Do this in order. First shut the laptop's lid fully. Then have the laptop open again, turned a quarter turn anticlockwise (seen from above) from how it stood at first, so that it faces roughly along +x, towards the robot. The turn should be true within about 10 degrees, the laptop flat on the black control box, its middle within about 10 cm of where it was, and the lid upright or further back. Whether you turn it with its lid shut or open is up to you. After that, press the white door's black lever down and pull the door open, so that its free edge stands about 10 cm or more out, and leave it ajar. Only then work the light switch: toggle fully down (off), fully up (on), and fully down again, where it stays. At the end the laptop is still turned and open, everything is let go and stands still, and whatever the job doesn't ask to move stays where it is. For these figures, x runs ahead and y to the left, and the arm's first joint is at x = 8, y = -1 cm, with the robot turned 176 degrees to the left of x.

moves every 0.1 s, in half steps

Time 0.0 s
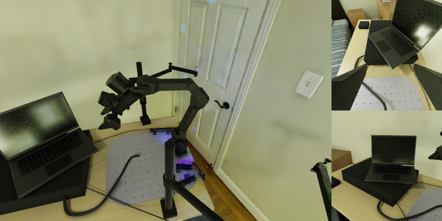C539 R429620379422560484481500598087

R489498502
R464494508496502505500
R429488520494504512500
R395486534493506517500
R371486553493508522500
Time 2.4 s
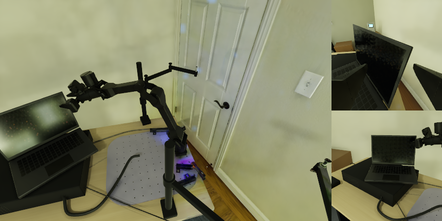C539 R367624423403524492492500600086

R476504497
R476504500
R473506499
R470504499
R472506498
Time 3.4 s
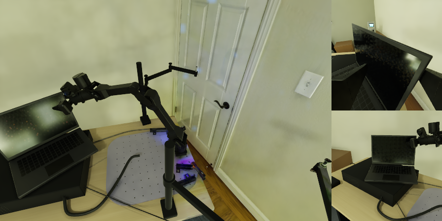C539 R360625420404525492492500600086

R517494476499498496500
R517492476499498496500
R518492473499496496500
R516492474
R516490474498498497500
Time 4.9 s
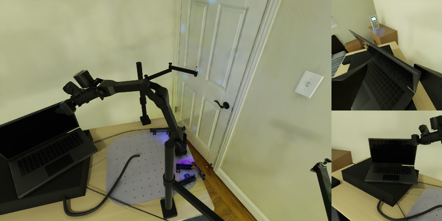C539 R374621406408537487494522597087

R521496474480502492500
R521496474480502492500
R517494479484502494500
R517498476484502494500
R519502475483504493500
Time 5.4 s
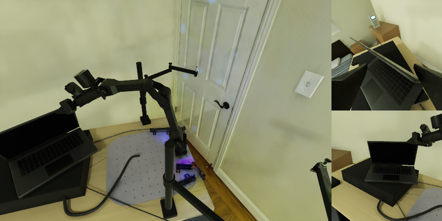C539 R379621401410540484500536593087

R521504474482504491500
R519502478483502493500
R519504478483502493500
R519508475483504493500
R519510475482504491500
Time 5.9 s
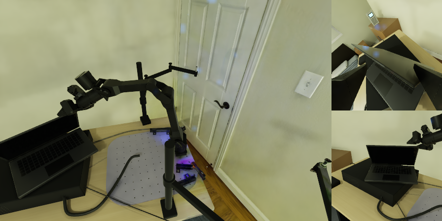C539 R384622396412544481507549587087

R517510479484504491500
R517512479484504491500
R518516480483506493500
R518516480482506491500
R516516481483506490500
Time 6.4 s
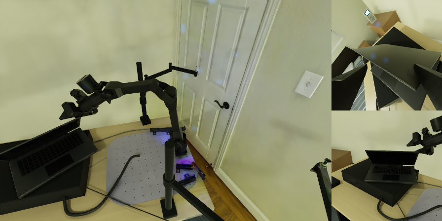C539 R388626391415548479515560578087

R515516483483506490500
R515520483483506490500
R515522483480508489500
R511518488484506491500
R510520490485506493500
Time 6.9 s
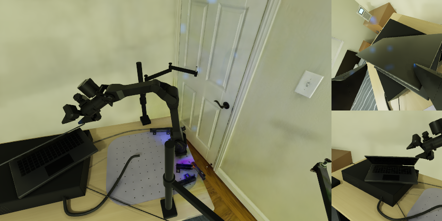C539 R391631388418552477525569568087

R510524490484506491500
R512526489483508490500
R510524490484508491500
R510526493487508495484
R509526496485508496484
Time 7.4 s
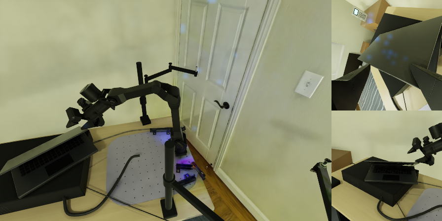C539 R394637386420555476534575557070

R511528495485506496495
R511528498487508495507
R508522497488506496500
R508524497488506496488
R507526500488508496488
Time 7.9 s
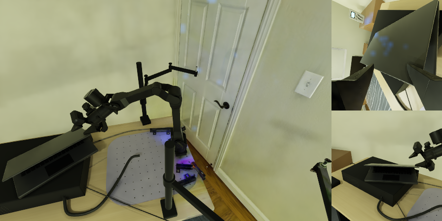C539 R397644385420555475540579546057

R509528499488508496500
R507528500487508495506
R508530497487506495500
R504520499492504498500
R504522499492504498489
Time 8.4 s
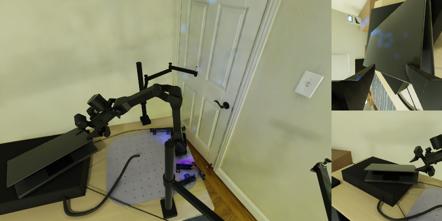C539 R398650385420555474544582536054

R506526501489506495489
R507530500487508495500
R506530498488508496505
R506532501488508496500
R503520501492506496500
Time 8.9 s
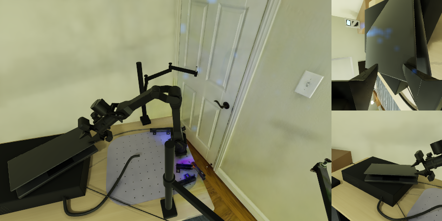C539 R400656384421555473549584525047

R503522501495504496500
R502526499496502498500
R503532501494504499500
R502532499494504499500
R500530500494504499500
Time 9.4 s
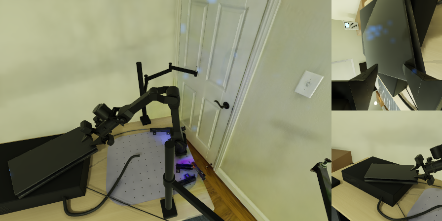C539 R400663384421555473551584520047

R502530499
R502526499496502498500
R501512502
R500506500
R502490499
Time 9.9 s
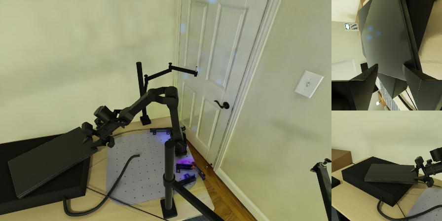C539 R400665384420554473551584517046

R503474501
R512482506499502506500
R518490512496502512500
R520500515495504513500
R515498511496502512500
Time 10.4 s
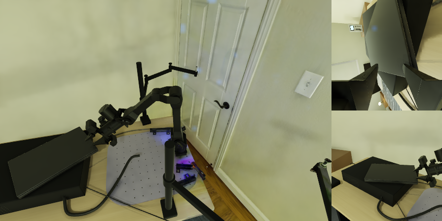C539 R404663387417548474546587515046

R514500510498502511500
R514500510497502509500
R514502510497502509500
R513498508497502509500
R512498506497502509500
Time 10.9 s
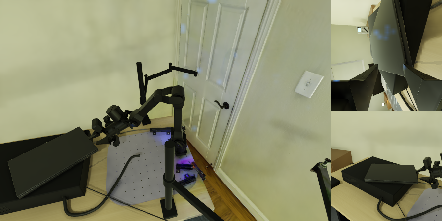C539 R407663388413541474539591512046

R510498508497502507500
R506500505
R502504503
R502506499
R503510501498500501500
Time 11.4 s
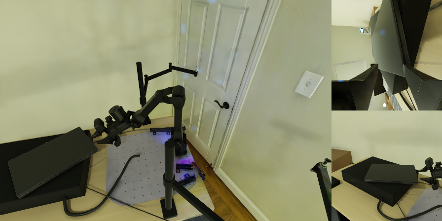C539 R408664390411538474536592511046

R500510500
R500512500
R501510502
R501510502501500502500
R501510502
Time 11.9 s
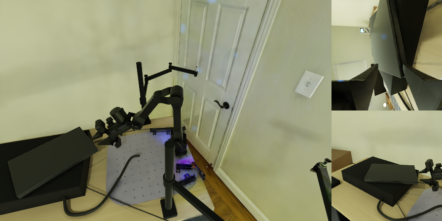C539 R408666390411537474536593510046

R502510499
R503512501
R501510502498500501500
R500504500
hold
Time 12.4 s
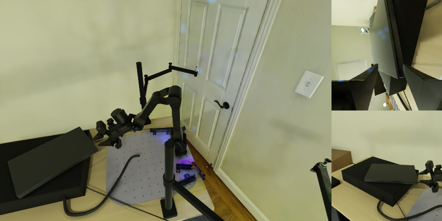C539 R409668390411536473534593510046

hold
hold
R499504498
R497506495
R495506493
R495504493
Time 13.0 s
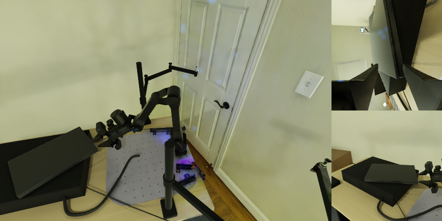C539 R408669389411536473535593510046

R497504492500498500500
R497504492
R495502493
R494500495500498500500
R492498496
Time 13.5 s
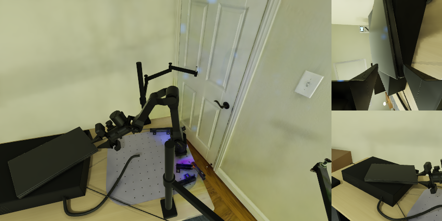C539 R408670388411537472535593511046

R500500500
R500500500
R500500500
hold
R500498500
R499494498
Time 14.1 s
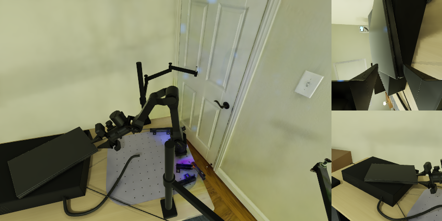C539 R407670388411537472535593510046

R496492498
R496492498
R496488498
R498486497
R496484498
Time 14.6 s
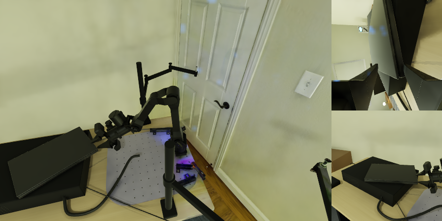C539 R407669387412538473537592511047

R498484497
R497482495
R495478496
R493470497491508504500
R492460498484516509500
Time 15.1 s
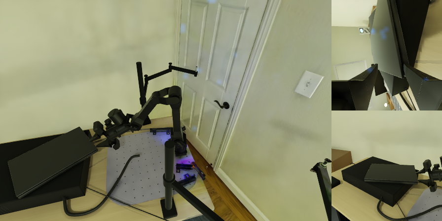C539 R407666387411537475537593506047

R493462497480520509500
R491456497478520510500
R492456498478520510500
R492456498478520510500
R492458498478520510500
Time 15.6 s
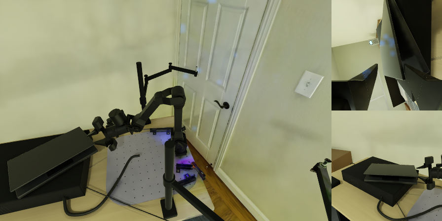C539 R405659388405529487531594484048

R492458498478520510500
R495468496488512508500
R497480495496504505500
R498490497
R499494498
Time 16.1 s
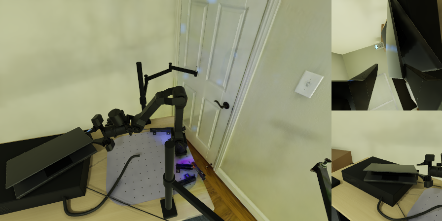C539 R404654387403524493525593475048

R499494498
R499494498
R499494498
R499494498
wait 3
R492500491499498503500
R484502484499496503500
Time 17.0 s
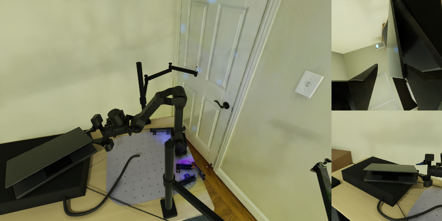C539 R403653386403522492524594475047

R480506478498494501500
R486508487
R495508496499500498460
R501506502501500497460
R501508502501500497468
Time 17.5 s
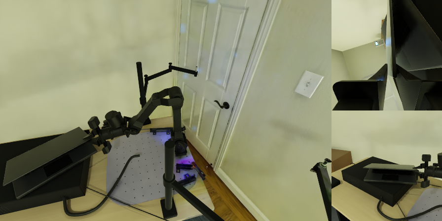C539 R401654383403523488525593475008

R499502503500502500489
hold
hold
R501504502
R504504512502502499496
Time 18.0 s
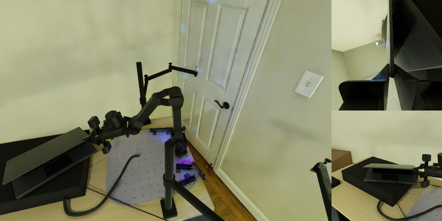C539 R401654383403522489524593474004

R505502521503504498496
R508502529504506495496
R508502533504508495496
R508504536504508495497
R507502527503506498497
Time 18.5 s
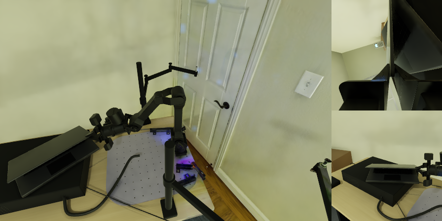C539 R402653388403524491526593476004

R503504529502508496497
R504504534504508495497
R502502538505508497497
R503502537505508497497
R503504532502508496497
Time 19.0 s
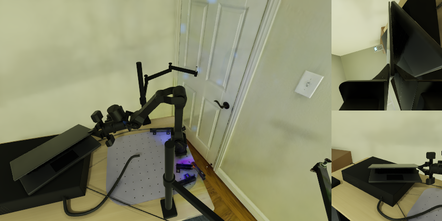C539 R403654394404527495527593477004

R503504529502508496497
R503502525503506498497
R501500523503506498497
R499502523503506498497
R499504523503506498497
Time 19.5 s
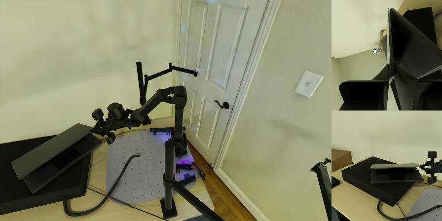C539 R403654398404529499528593478004

R499500523503506498497
R499500520502506499497
R501502519502506499497
R501502519503506498497
R501502519503506498497
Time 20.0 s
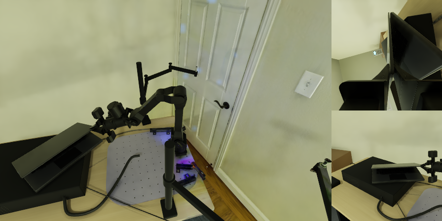C539 R403654401405530501529593479004

R499502520
R500502517
R500502517
R500502517501506497497
R501502519502506496497
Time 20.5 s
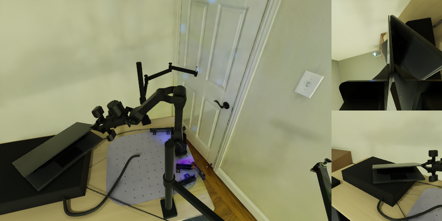C539 R402654403405530502529593479003

R500502517503506498497
R501502519
R500502517
R501504512
R501504509
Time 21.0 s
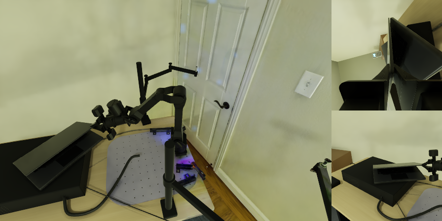C539 R402653405405531504529593479003

R501504509
R501504509
R501504509
R501504509
R501504509
R501504509
R496504515502506496497
R490504521505506494497
R483504529505508494497
R483504531505508494497
R483502531505506494497
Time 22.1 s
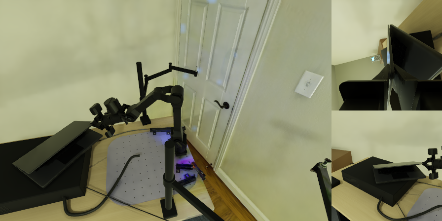C539 R399653410407534510532593482004

R485502520505504497497
R485506517
R487504516503502498497
R482498530504506499497
R479498526503504498497
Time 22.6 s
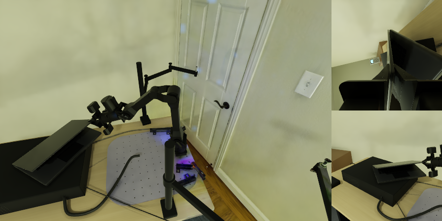C539 R396654415407536513533593483004

R483504517
R480504516503502498497
R479504515
R480502514503502498497
R482504512
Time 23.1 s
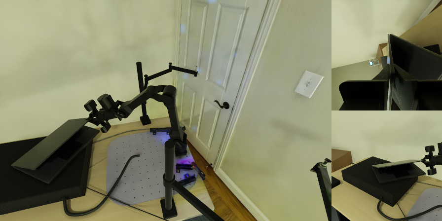C539 R391654419408536515534593485004

R481504511502502496497
R480504509
R477500516503504498497
R471498515
R477504509503500498497
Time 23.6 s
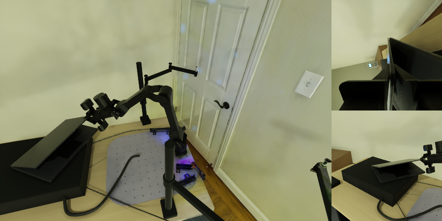C539 R387655422409538517536592487004

R478502508
R463490516
R456486518504502502496
R455502516
R455478512
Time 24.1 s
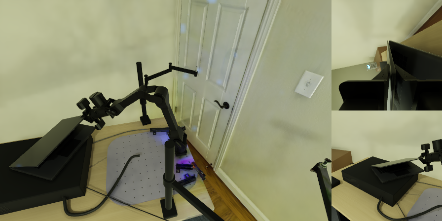C539 R381654425410539519537592489004

R477500499502498499500
R474502498
R458492502
R463494499503496501496
R460488498
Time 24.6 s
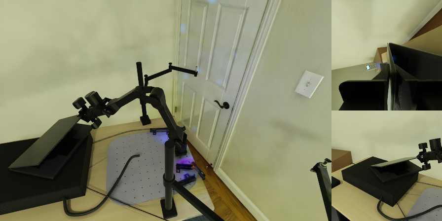C539 R375654426410539520538592491004

R477502491
R474502491
R473502489502496499497
R462492487
R464494491
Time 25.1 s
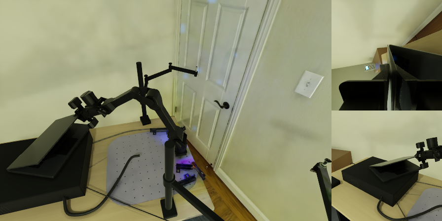C539 R370654427411540520539592492004

R471504486501494497497
R473506485501494497497
R477504484
R465492478499492503497
R472492480499494503496
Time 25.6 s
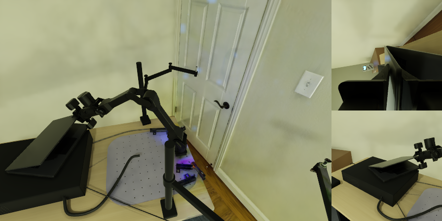C539 R367656427412542520542591493005

R457478473499492506496
R464490479499494503496
R475502478500494500497
R470492467499490503497
R464488462498490504497
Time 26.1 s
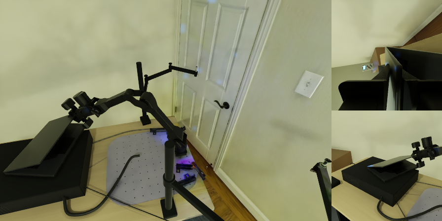C539 R361655427411542520542591496004

R466488472499494503496
R475502474500492500497
R472502473500492500497
R472504470500492500497
R475502471500492500497
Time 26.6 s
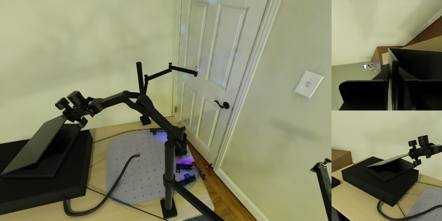C539 R355655426411541519541591498004

R477506470500492500497
R465484456498488504497
R471490464499492503496
R460472450497488509496
R472482466499492506496
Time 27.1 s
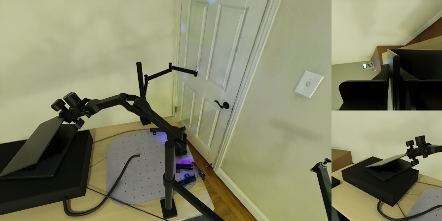C539 R350655424410540518541591499004

R484500470498492501497
R484502470498492501497
R481496455497488502497
R480494468499492503497
R477476453497490509497
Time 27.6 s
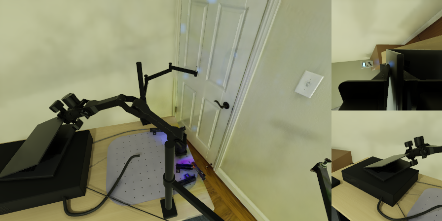C539 R348656423410540516541591501004

R481490465497492507496
R485498471498494504497
R485498471499494503497
R488496472501494504497
R486482461500492507497
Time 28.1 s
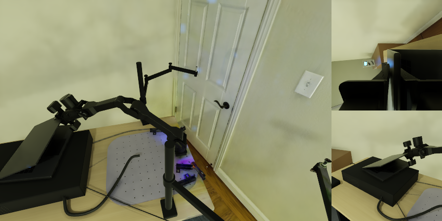C539 R345656422409538515539592501004

R487494470499494506497
R488496472501494504497
R491498472499494503497
R490496475499494503497
R486496473499494506497
